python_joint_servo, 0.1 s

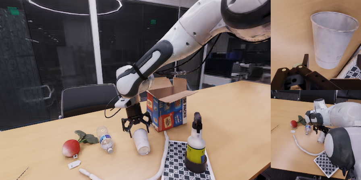R joints 4 38 18 -97 -15 118 -137, 574 193 88, -21 -14 -97, -23 -95 19, 86. Camera 56 434 501, 88 -38 -29, -40 -92 -2
arm.servo_j([0.078, 0.668, 0.310, -1.690, -0.269, 2.055, -2.394])
arm.gripper.move(0.086)

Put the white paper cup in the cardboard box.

arm.servo_j([0.078, 0.681, 0.307, -1.694, -0.270, 2.070, -2.392])
